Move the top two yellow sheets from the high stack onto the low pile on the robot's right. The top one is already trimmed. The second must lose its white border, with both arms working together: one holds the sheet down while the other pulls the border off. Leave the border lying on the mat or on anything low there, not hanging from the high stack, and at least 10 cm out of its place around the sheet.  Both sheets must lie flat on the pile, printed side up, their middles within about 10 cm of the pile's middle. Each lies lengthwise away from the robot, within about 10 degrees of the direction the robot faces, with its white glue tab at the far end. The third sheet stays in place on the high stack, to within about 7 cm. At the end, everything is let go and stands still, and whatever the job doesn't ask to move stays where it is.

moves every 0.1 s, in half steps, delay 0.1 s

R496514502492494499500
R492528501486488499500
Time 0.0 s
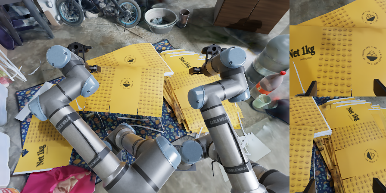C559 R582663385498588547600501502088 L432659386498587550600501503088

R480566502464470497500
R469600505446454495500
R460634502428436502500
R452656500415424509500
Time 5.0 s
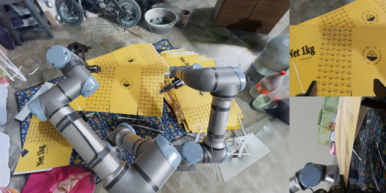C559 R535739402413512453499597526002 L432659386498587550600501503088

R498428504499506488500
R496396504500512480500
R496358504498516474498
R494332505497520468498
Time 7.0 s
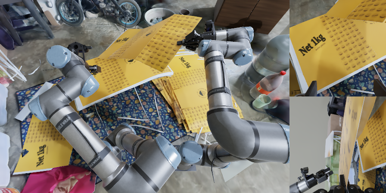C559 R551630413404525515527595512002 L432659386498587550600501503088

R633344536519546516498
R622362531519540516498
R594398522513530511498
R571424516511522509498
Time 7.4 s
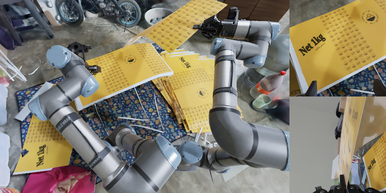C559 R569609419409516537523596515003 L432659386498587550600501503088

R545452508508514505498
R526470504504508502498
R514482501
R506490501
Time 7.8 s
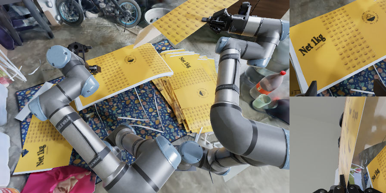C559 R574604420411513543522596516002 L432659386498587550600501503088

R504494500
R502496500
hold
hold
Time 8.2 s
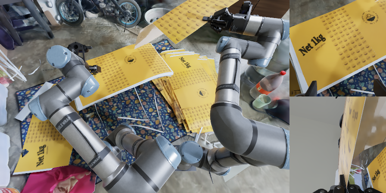C559 R574603420411513543522596516002 L432659386498587550600501503088

R516502503500504502498
R531506509500508504498
R578518521499520506498
R620528533497532510498
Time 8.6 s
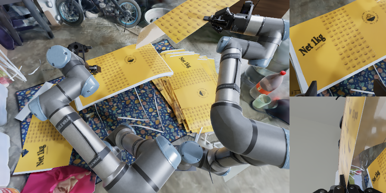C559 R576603420411512545521596516002 L432659386498587550600501503088

R663538544497542514498
R694546551495550516498
R708556554495554516498
R712562555495554516498
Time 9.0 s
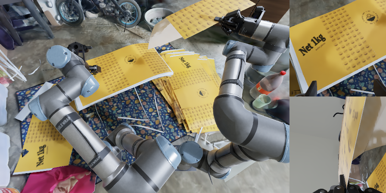C559 R597607426421509560518598510002 L432659386498587550600501503088

R689584547495548514498
R665606541495542514498
R620640529493530509498
R583670519493522507498
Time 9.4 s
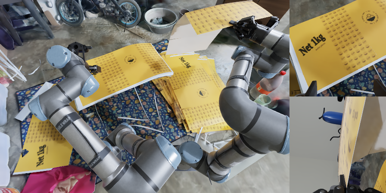C559 R617616431432506573515599506002 L432659386498587550600501503088

R550692502494512503498
R527706488492506501498
R516702457492504501498
R510696431490502499498
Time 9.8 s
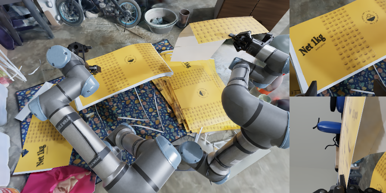C559 R625641432438507578513599501003 L432659386498587550600501503088

R507682394488500499498
R508672368486500499498
R507660348486500499498
R508652338486500499498
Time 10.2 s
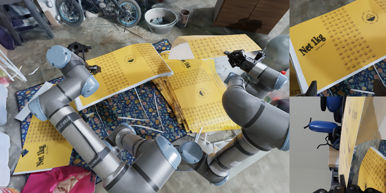C559 R627663420438512578514599496002 L432659386498587550600501503088

R508650340488500499498
R505648346488500499498
R505654356488498499498
R504660364488498499498
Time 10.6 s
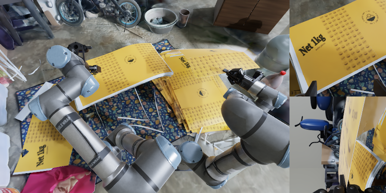C559 R629681401438517577515598490002 L432659386498587550600501503088

R503670370488498497498
R501680376488498497498
R500688386490500497498
R499692396492500497498
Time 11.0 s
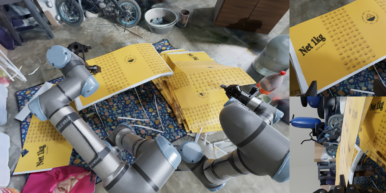C559 R630699388438521576516598486002 L432659386498587550600501503088

R500698408494500497498
R499702418
R498702426
R496700431498498498498
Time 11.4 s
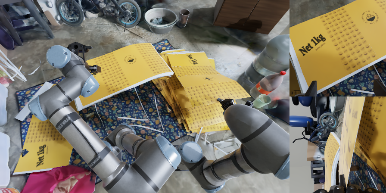C559 R630725376439524575517597483002 L432659386498587550600501503088

R487690439
R479680446502500498498
R466664453504500498498
R457652458508502499498
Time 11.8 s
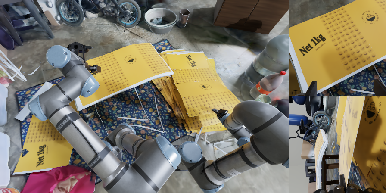C559 R629748369439524575518597483002 L432659386498587550600501503088

R451638464508502499498
R451628468510502499498
R456602474508502499498
R464580479506500499498
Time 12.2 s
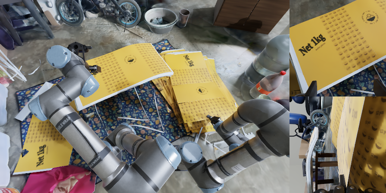C559 R624765365439522576519597487002 L432659386498587550600501503088

R475552486
R485530491
R490516495
R494506497
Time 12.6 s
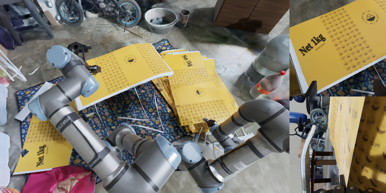C559 R622771363439521577519597488002 L432659386498587550600501503088

R496502498
R496502498
hold
hold
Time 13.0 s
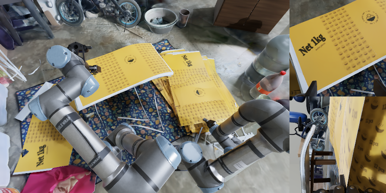C559 R621771363439521577520597489002 L432659386498587550600501503088

hold
hold
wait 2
R500498502500500500538
R500498502500500500538
